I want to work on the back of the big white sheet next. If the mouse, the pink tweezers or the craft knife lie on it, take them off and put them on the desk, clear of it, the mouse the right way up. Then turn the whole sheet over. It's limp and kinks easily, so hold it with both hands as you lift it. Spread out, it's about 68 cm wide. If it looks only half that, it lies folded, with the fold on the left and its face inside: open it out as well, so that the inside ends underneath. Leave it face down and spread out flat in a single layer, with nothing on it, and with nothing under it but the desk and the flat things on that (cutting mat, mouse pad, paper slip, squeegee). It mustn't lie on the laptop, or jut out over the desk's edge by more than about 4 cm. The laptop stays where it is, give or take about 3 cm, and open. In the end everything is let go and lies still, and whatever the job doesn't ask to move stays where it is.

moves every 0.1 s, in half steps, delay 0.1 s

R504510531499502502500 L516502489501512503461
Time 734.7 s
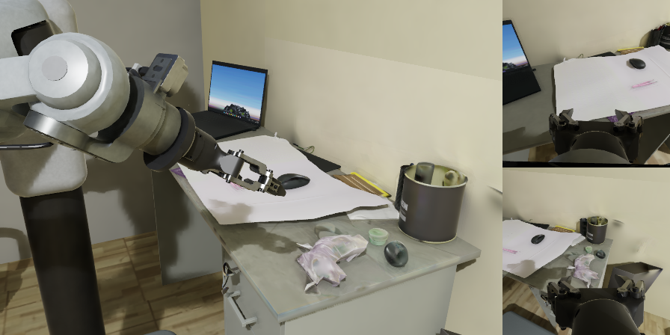C521 R504567402561559553568494427090e368531354 L429600586582556513514502401089e295560531

R507518564497506505500 L534504479501524506461
R508528614497504508500e541484476 L562510466504540509471
R510532641496506510500e572456458 L579514453504552512490e544476696
R503546656494504513500 L589514450506560513500e573456724
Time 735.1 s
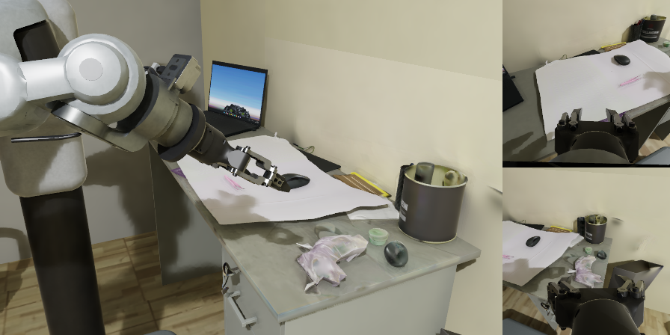C521 R508570414563561547562495422090e374530351 L438601580580560496492504400052e300559550

R500548661493502512500 L589518450508562514500
R500548661493502515500e703454456 L590518451508562514500
R499548665493502515500e750462479 L592516452508562514500
R500548668493500512500 L589518457508560514500e679462625
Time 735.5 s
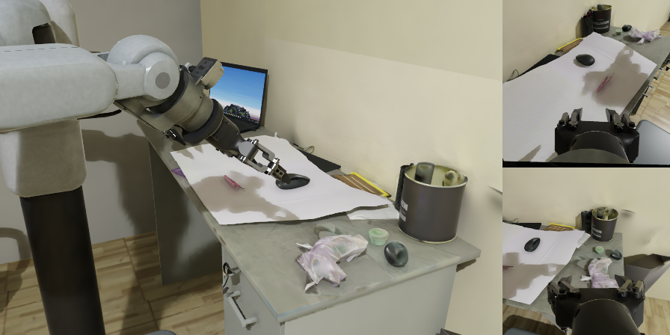C521 R511578440562568539555497417090e404521344 L457603567565567466450505414051e321551590

R497550673493500512500 L587520460506560516500e687540564
R497548673491498514500 L587516460508558514500e688572532
R501546666491500514500 L592510459508558514500e695566517
R504544666493500512500 L577502468506544509500e659536511
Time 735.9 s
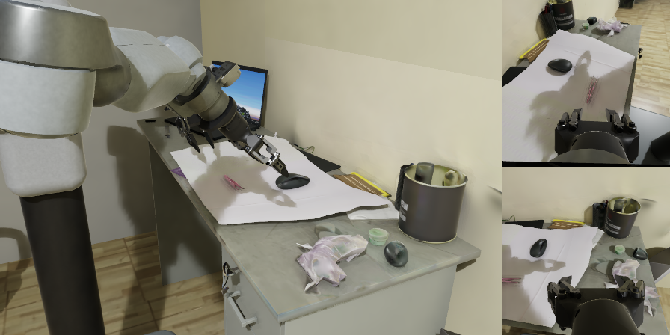C521 R513587469559574532549499413090e456516356 L470607559544574448422502437051e349553603

R505544664494502510500 L557498484504526505500
R506542662494504510500 L522504500502510504500
R504542661494504510500 L509502501
R508540659494506510500 L500504504
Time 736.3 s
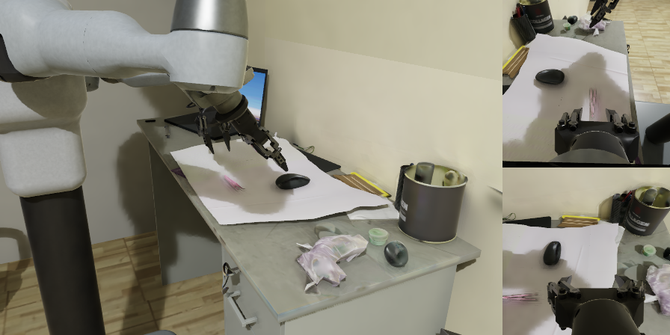C521 R516596498554580525544499410090e487514391 L479606555532576443413500451051e369557604

R507540656494506510500 Le500478512
R507536642495506508500e527500666 Le500474514
R503534625497506508500e511494647
R507524594497504505500
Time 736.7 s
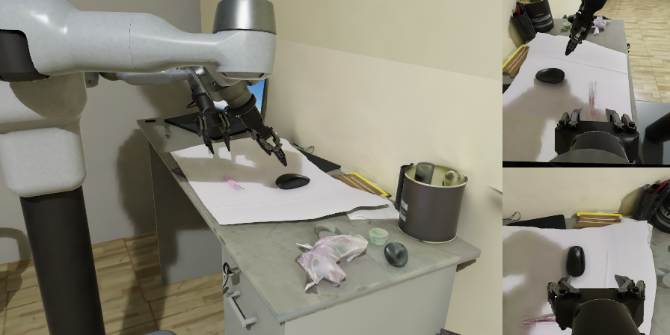C521 R518603525549585519538498408090e497516423 L479607556532576444413500451051e369555605

R504516571498504503500
R500510538
R496504517
hold
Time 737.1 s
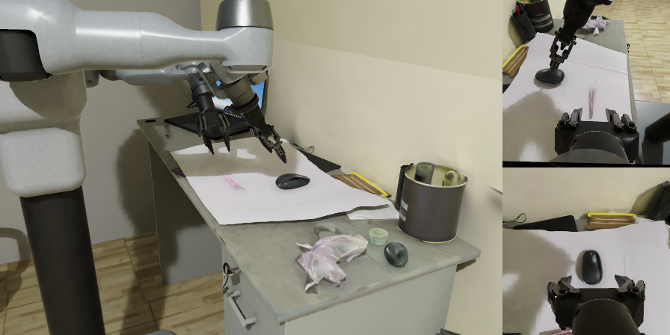C521 R519606537548586517536498407090e497516437 L479607556532576444413500451051e369554605

hold
hold
hold
R506514502 L505510492500500500487
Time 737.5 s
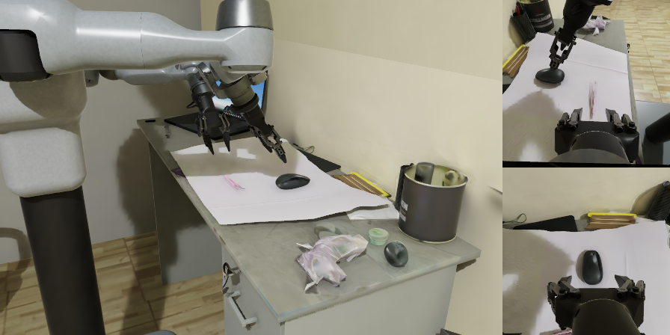C521 R519606537548586517536498407090e497517438 L479607556532576444413500451051e369554605

R514526504 L511520483500500500487
R526548507498502499500 L517540466500502500490
R532562509497504501500 L522556457
R532566509 L520560453
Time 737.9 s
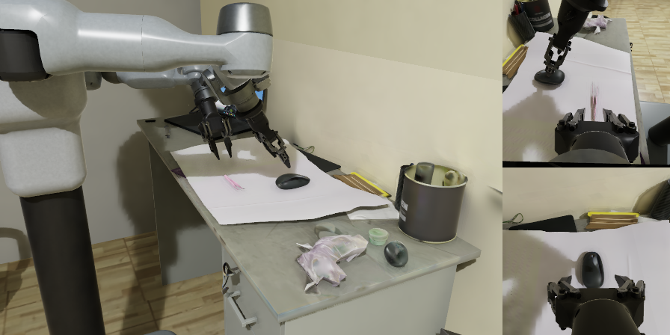C521 R523612538548586516535498406090e496519439 L482612552532576444413501451038e372557604

R531558508500504500500 L518552460
R523546505 L512540470
R516538505 L508532477
R511524505 L505524484
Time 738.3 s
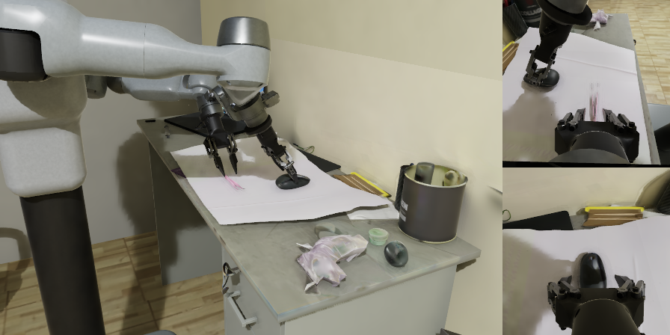C521 R528622540548586515533498406090e496524442 L486621545532576444412501452038e376562600

R508518503 L503516488
R504510500 L500510493
R501506498 L500506496
L499504497
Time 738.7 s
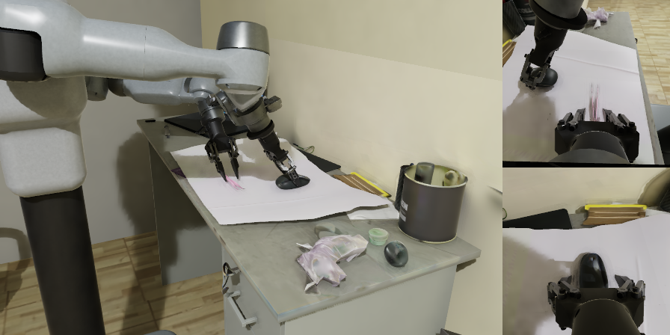C521 R529625540548586515533498406090e495526444 L487623543532576444413501452038e377564599

hold
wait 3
R500500500500500500460 L499500497500502500462
R500500500500500500460 L498500499500502500462
R500500500500500500460 L500500500500500500473
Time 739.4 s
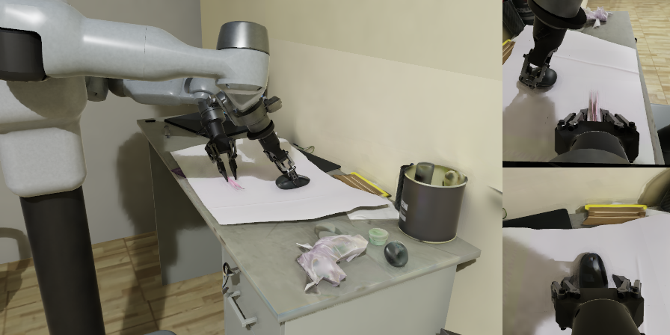C521 R529625540549586515533498406071e495526444 L487623543531576443412500452017e377564599

R500500500500500500460 L502498501500500500493
R500500500500500500460
R500500500500500500460
R500500500500500500460
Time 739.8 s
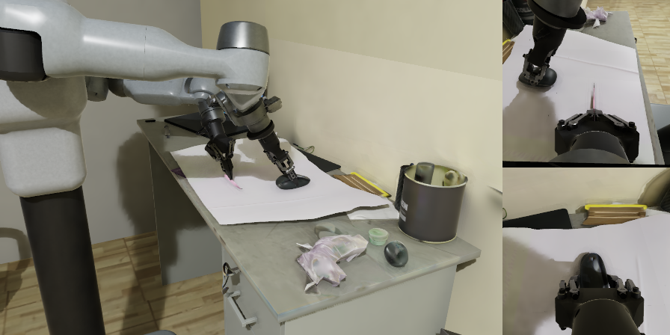C521 R529625540549586515533498406058e495526444 L487623543531576443412500452003e377564599

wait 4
R499482497 L499484502
R499464497 L498466503
R497438472500488500490 L488444530500494500498
R493424448501476498490 L477432554500488500498
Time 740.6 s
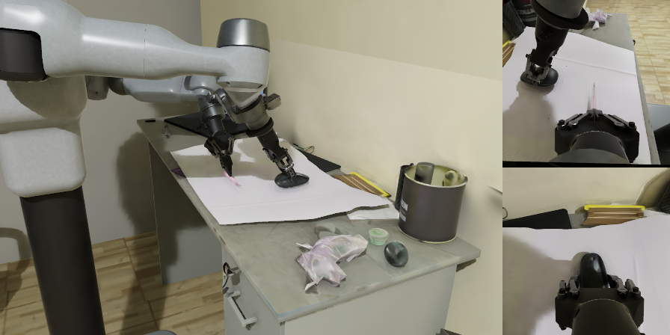C521 R528622539548587515535497406058e496524440 L486619544531576443412499452003e376562600

R489436401501458498490 L462444594501478498498
R484452369501444498490 L447462613499472497498
R483470340500442500490 L438480631502468501498
R484474338500442500490 L439480627502468501498
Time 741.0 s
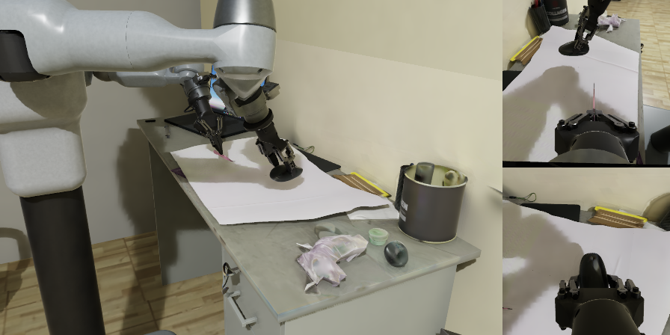C521 R523611522539586532566498425058e495514413 L478610563540576449422500438003e361552606

R483482340500440500490 L440488628501466498498
R482488342500440500490 L437496628502466501498
R483492340500440500490e397464359 L435502632501466503498
R480494341500436500490e400464385 L438502636502464501498
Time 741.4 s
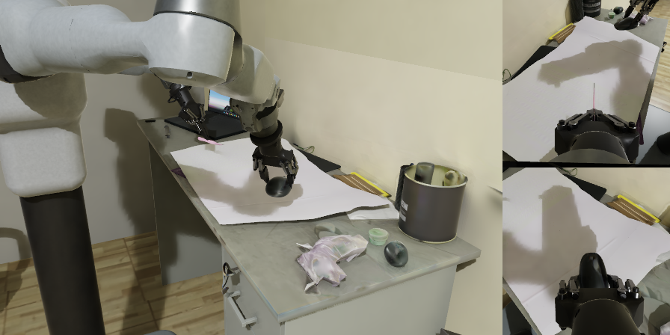C521 R517609495520586546593498464058e480510378 L466607589551576459438500421003e343535608

R479498335500434500490e403482403 L434508638503464502498
R480504326500432500490e407504415 L431510634502466504498
R482524335497444501490e421518434 L432520630502468504498
R489540353498460499490 L434526626502470504498e511424498
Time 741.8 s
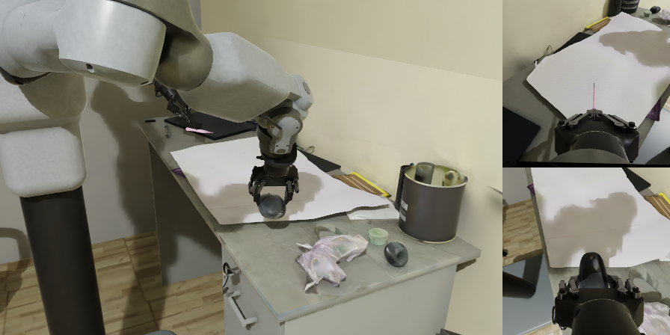C521 R510610468497586551600498509059e465507362 L454606615560575473460500409003e336511608

R486548384500472500490 L439540615501474503498e512468500
R486552399500478500490 L445550609502480504498
R491550435500486500490 L452554598501482503498
R497546463499494502490 L456552593499484502498
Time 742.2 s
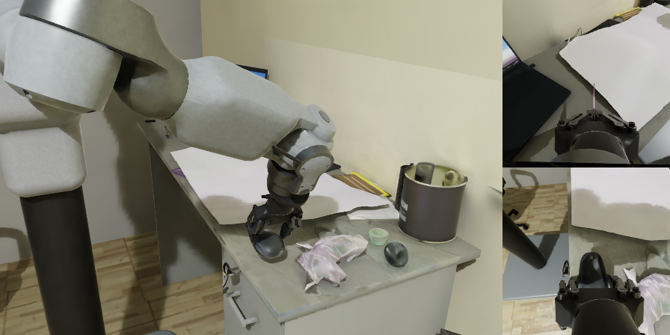C521 R507619446486586549595497531059e457511356 L443614637563576484475500403003e337506608

R499534487 L469548563500490500498
R502526494 L484542537503494499498
R500512500 L497530512
R502504501 L498522506
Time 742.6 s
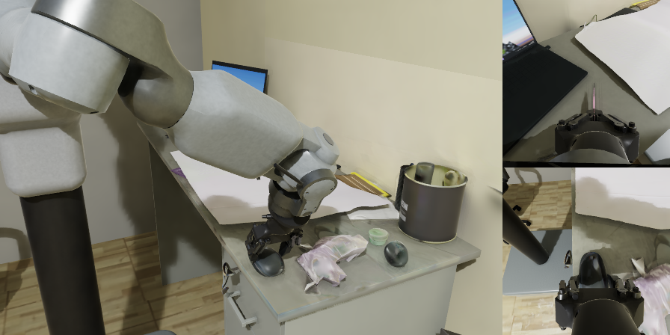C521 R506626442485586548594498533059e458511356 L438623647563576488481500402003e337516609

R503498502 L502508504
R503498502
R503498502
R503498502
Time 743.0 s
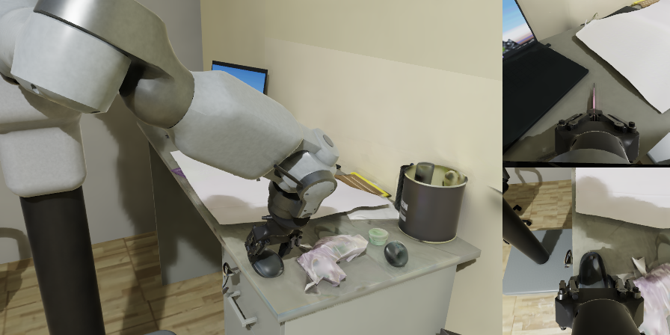C521 R506626443485586548594498533059e459511357 L438625648564576488481500402003e336518608

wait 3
R502500501500500500521 L497502501499500502528
R502500501500500500521 L497502501499500502528
R500500500500500500518 L500500500500500500522
R500500500500500500506 L503496499501500498506
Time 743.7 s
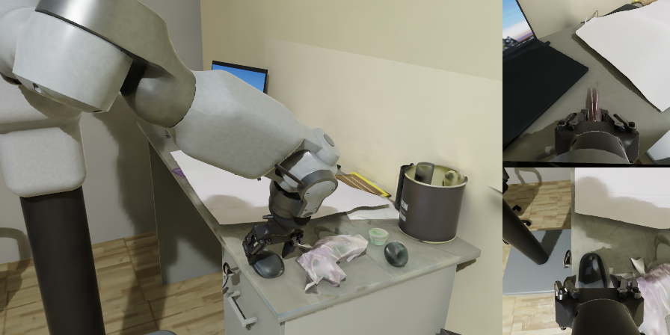C521 R507626443485586548594498533075e459511357 L438626648563577488481500402027e336519608

L503496499
hold
hold
R502480494 L493482500
R502460489 L487462501
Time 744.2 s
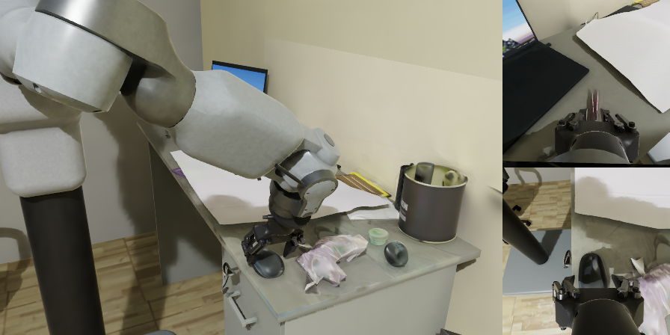C521 R507625442485586548594498533078e458511356 L438625648564576488481500402030e337516608

R500424504503502499500 L482428487502508501500
R494400517507500500500 L479412463502518504500
R472418567513500501500 L494432416503536507500
R454450603517500504500 L513464375502548508500
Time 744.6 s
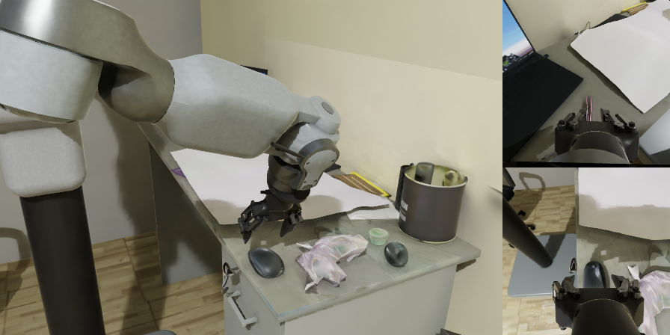C521 R505612445484585550595499532078e453512353 L435611643561578483472501404030e339499608

R427472622516496508500 L528478352502554508500
R428480620514496509500 L529474357505554508500
R424498620514496509500 L531488358504554505500e516506508
R425514618514496509500 L529504357503554507500
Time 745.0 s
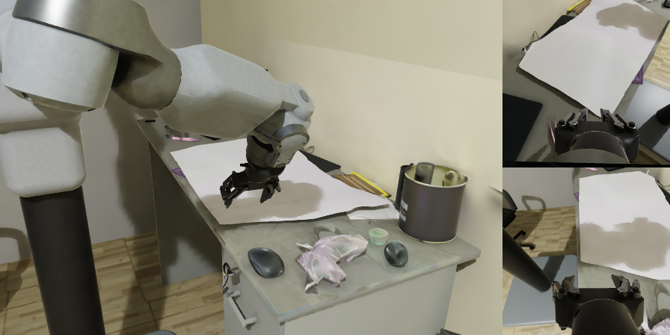C521 R494605468481578560595499531078e458510356 L438606617546582466439501421030e341495608

R421530613512494510500 L526518358502552508500
R423540610511494509500 L528522362501550506500
R431538594509494508500e566512561 L525522383502542504500
R436532578507494507500e554520553 L518522398501538506500
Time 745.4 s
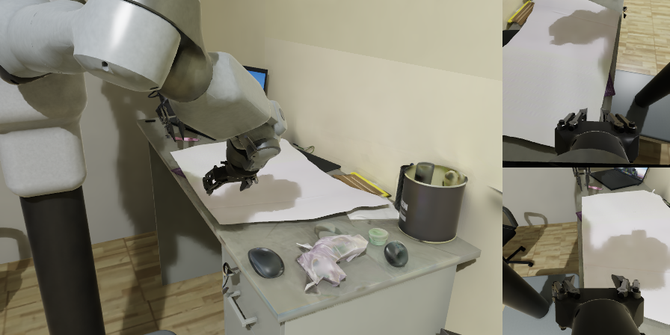C521 R482610491477570568595500532078e470508366 L443610590527585455416499446030e350498611

R455522557506498506500 L510516428500528504500
R465518540504498505500 L508510450501518503500e548492502
R481510519 L506504475500508500500e518502502
R491504506 L505500489
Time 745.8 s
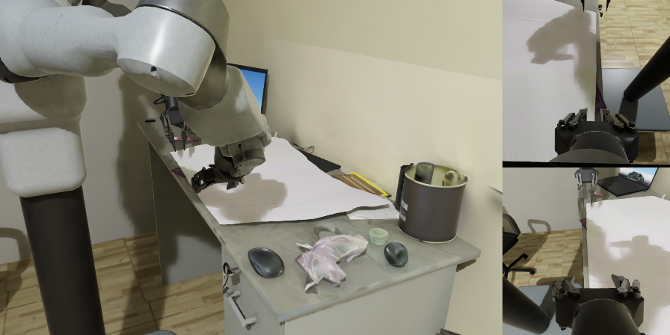C521 R475614502474567570594502533078e477511374 L445613577516586452408496462030e364493612

hold
hold
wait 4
R498510499496500510460 L500510500496500510500
R498520499493500519460 L500518500493502519500
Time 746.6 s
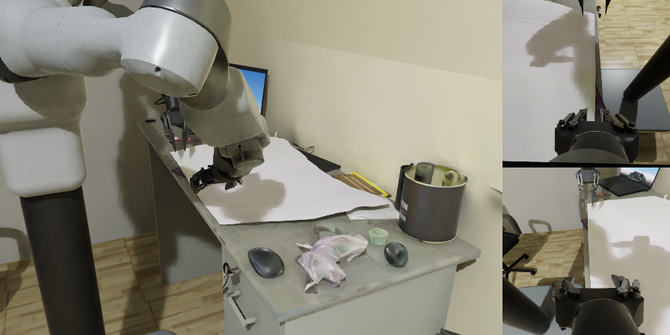C521 R474614502473566570594503534073e478511375 L446613576516586451407495463030e367493612

R501538498488498526460 L500532504492504528500
R501548498487498532478 L501542506490504534500
R502544501492500521490 L502540508493502522500
R502538501496500507500 L504534509500500507500
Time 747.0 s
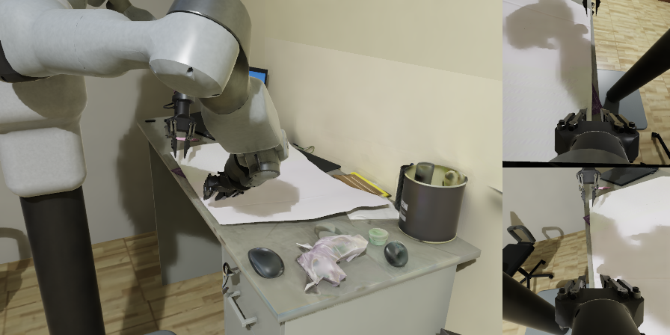C521 R474620502461565565592522533029e484513382 L446619576498584445409476466030e384493611

R496524500 L498522506
R498518499 L500514500
R498510499 L502508501
R499506497
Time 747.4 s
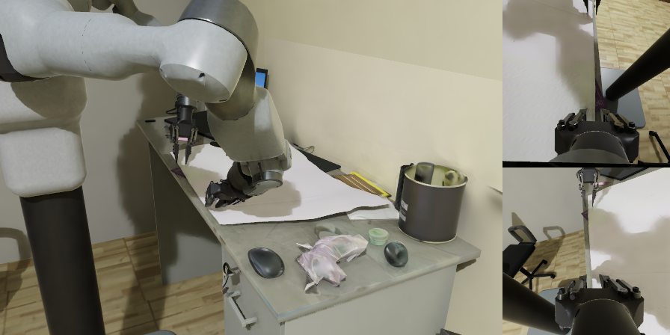C521 R474625502459565565591525533028e485515385 L446624577497584445409474466030e389496611

hold
hold
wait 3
R498500499500500500472 L500498500498500499470
R500500500500500500472 L500498500498500499470
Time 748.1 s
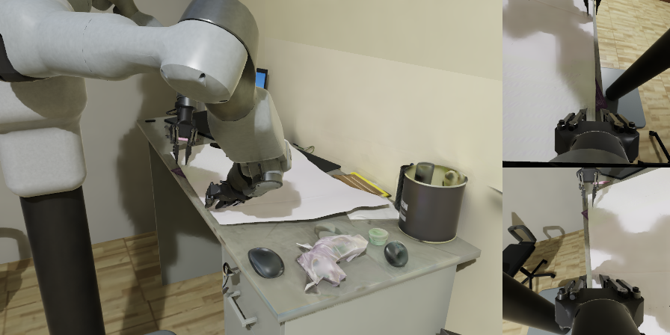C521 R474625502459565564591525533023e486515386 L446624577497584445409474466025e389496611

R500500500500500500482 L499500502500500500481
R500500500500500500492
R500500500500500500492
R500500500500500500492
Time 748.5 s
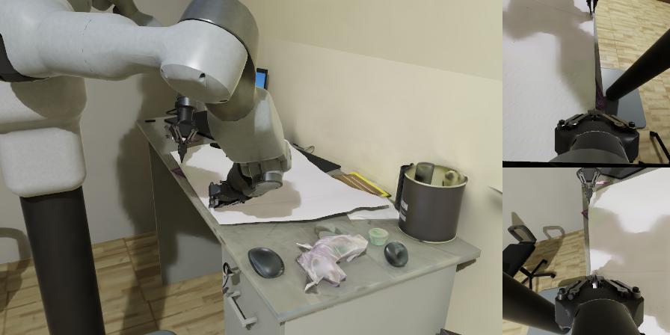C521 R474625502459565564591524533009e486515386 L446624577497584445409475466000e389496611

hold
hold
hold
hold
hold
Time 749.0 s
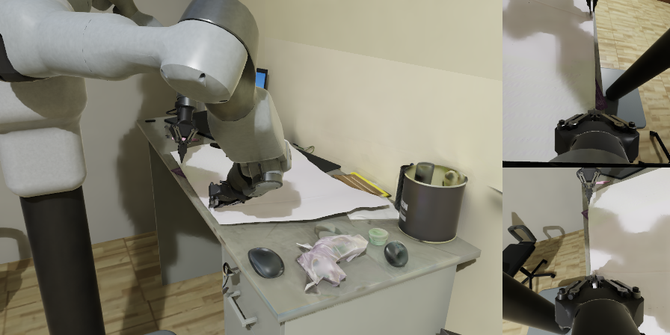C521 R474625502459565564591524533009e486515386 L446624577497584445409475466000e389496611

hold
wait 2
L497500508500500500528
L494500513500500500528
L494506520500498500523
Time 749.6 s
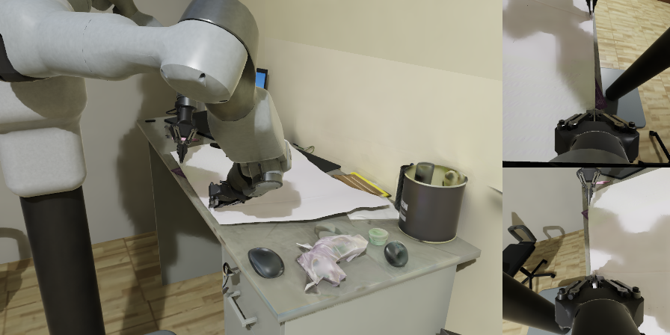C521 R474625502459565564591524533009e486515386 L445624577497584445409474467013e389496611

L495510523500498500507
L495512518
L494512513
L495510508
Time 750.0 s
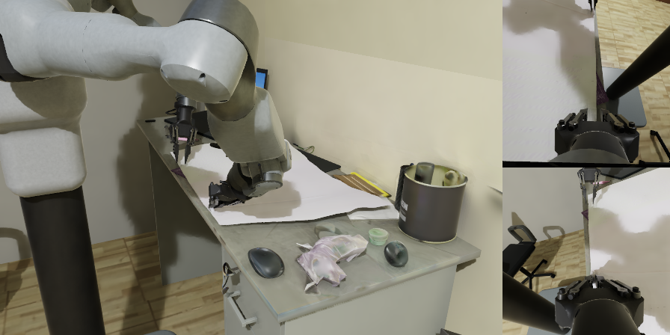C521 R474625502459565564591524533009e486515386 L445625580497583445409475466028e388497611

L496508507
L496508507
L496508507
L496508507
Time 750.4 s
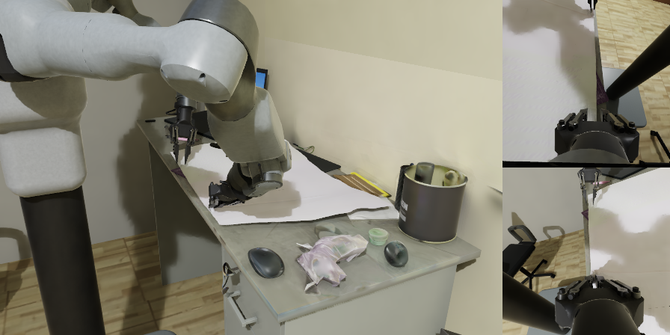C521 R474625502459565565591524533009e486515386 L445625580497583444409475467028e388497611

L496508507
L494508506
L494508506
L496508507
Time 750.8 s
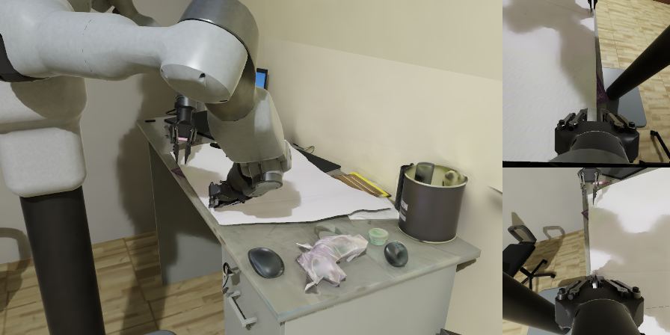C521 R474625502459565565591524533009e486515386 L445625581497583444409475467028e388497611

L494508506502500501472
L494508506502500501472
L494506501501500503482
L499502502502500501492
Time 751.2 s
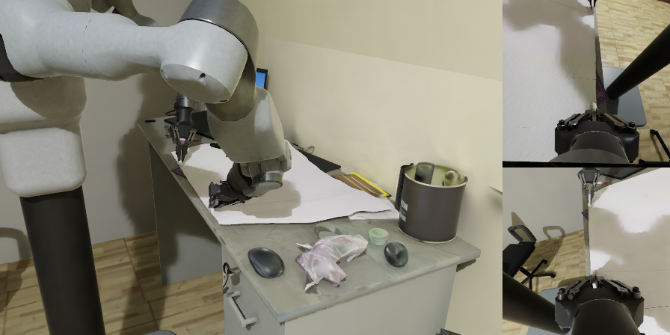C521 R474625502460565565591524533009e486515386 L444626581497583445409475466009e388497611

L499502502502500501492
L499502502500500500492
hold
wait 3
R503478502503500495492 L503478502503500495492
